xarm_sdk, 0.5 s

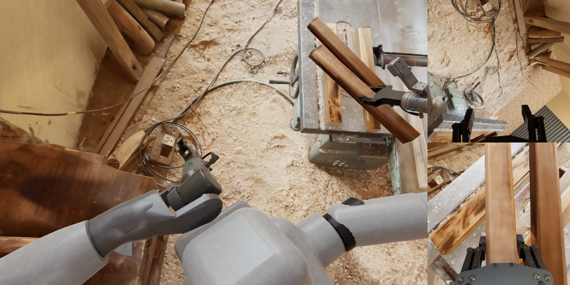R 264 -676 106, 67 9 -74, 19 -98 5, 44. L 320 -32 290, 48 -19 -86, 86 28 42, 71. Camera 118 29 1003, 27 -16 -95, -50 -87 0
right.set_servo_cartesian([263.6, -676.0, 106.1, 175.8, -42.2, 13.8])
right.set_gripper_position(514)
left.set_servo_cartesian([319.9, -31.7, 290.2, 153.9, 17.6, 99.8])
left.set_gripper_position(837)

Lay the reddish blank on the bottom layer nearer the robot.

right.set_servo_cartesian([264.6, -676.4, 85.3, 175.7, -42.3, 13.8])
right.set_gripper_position(0)
left.set_servo_cartesian([320.0, -31.8, 290.2, 154.0, 17.5, 99.7])
left.set_gripper_position(850)
